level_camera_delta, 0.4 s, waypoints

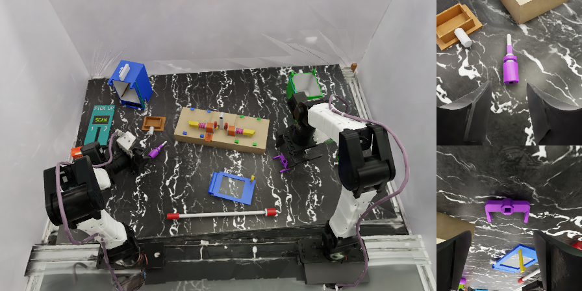R 211 910 499, 0 100 1, 33 1 -94, 81. L -286 917 514, 60 35 72, 76 2 -65, 42. Camera 967, -2 86 51, 100 3 0

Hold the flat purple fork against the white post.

R500501499500500500500 L500504498499499499500
